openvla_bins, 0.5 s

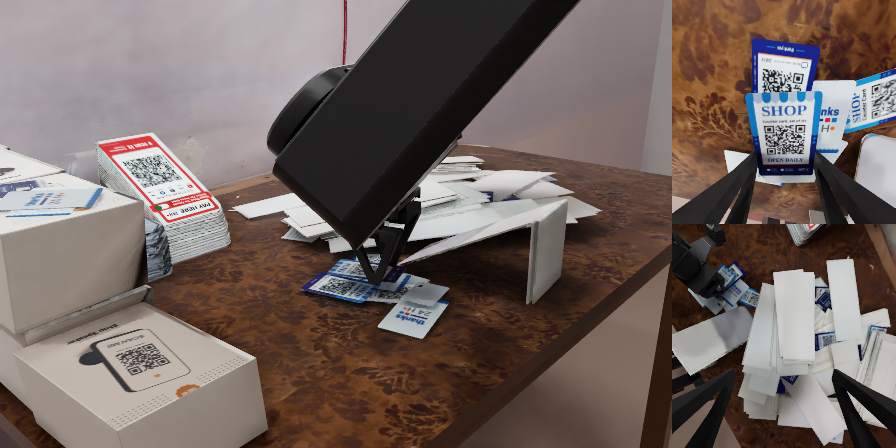R 159 -242 982, -37 91 17, -33 -30 89, 99. L 56 51 815, 1 95 30, 38 -28 88, 53. Camera 358, -1 -94 -33

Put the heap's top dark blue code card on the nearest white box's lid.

128 128 128 128 128 128 255 129 129 127 128 128 126 110
